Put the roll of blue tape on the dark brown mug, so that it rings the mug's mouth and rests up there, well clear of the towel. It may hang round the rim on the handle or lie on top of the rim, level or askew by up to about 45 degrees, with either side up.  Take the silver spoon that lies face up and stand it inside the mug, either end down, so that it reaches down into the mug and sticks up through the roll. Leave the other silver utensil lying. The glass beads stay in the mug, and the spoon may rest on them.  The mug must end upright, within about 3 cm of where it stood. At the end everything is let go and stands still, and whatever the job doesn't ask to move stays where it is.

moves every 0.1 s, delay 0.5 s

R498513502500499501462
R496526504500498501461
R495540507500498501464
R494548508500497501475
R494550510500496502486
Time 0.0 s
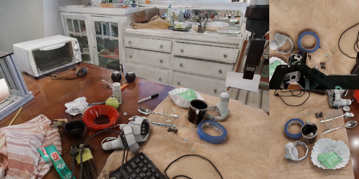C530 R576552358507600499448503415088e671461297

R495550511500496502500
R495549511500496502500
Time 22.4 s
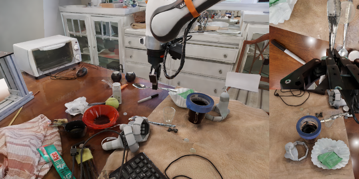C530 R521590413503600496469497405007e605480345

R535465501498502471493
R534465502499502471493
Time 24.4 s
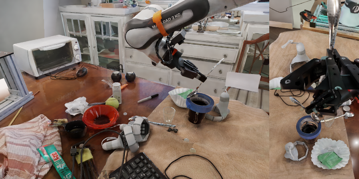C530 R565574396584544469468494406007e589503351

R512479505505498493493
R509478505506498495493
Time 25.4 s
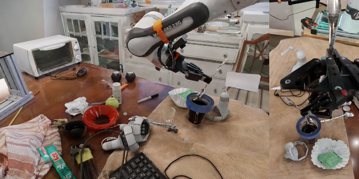C530 R570573396588538470468497405007e589503350

R502503499
R501504499
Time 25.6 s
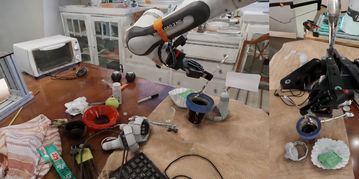C530 R570570396588537471469499405007e589502349

R499503500
R498502501
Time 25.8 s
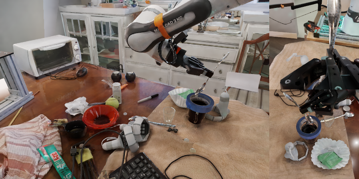C530 R570568397588538471469500405007e589501349

R498502501
R498502501
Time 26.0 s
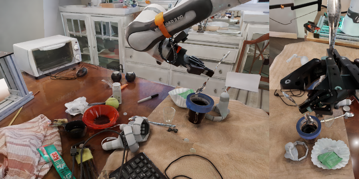C530 R571569396588537471469500405007e589500349

R498502501
R498502501
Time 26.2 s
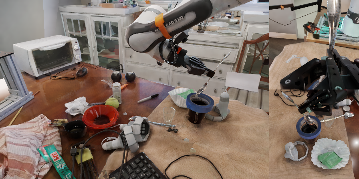C530 R571569396588537471469499405007e589500349

R498502501
R498501501
R498501501
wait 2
R498512500
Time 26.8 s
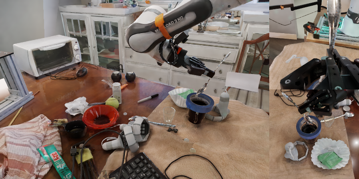C530 R571569396588537471469500405007e589500349

R498523501
R498537500
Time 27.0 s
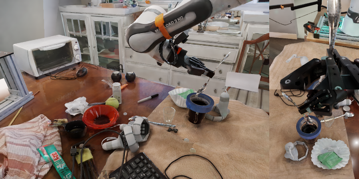C530 R571569396588537471469500405007e589500349

R499547499
R500541498
R500539497
R500534496
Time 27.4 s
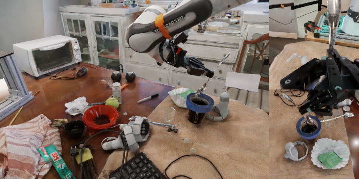C530 R570571397588538472469500405007e589501349

R499530496
R498524496499503501493
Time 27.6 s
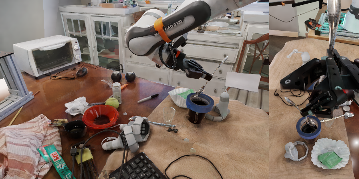C530 R570576397588539473470501405007e588503349

R498521496498503501493
R498519496498503501493
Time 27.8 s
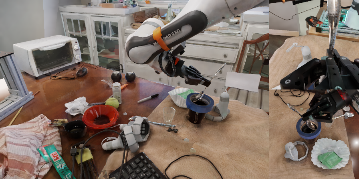C530 R570582398589537473471501404007e587506350

R497518496498503501493
R497517496498504501493
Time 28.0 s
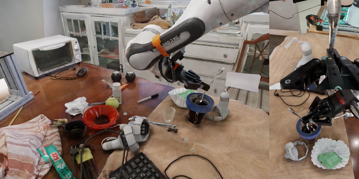C530 R570586398589537474471502404007e586508350

R497516496499504501493
R497516496499504502493
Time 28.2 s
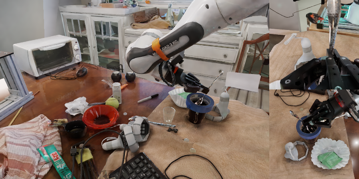C530 R571589398589537474471502404007e586509351

R497516496498503502493
R497514496498503502493
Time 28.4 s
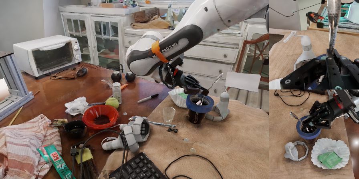C530 R571590398589537474472502404007e586510351

R498511496498503501493
R498508496498503501493
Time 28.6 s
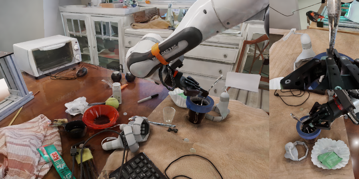C530 R571592398589536474471502404007e585511351

R498507496498504501493
R498506496498504501493
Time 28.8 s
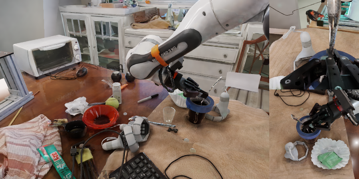C530 R570594398589537474471502404007e585511351

R498506496498504501493
R498504497499503501493
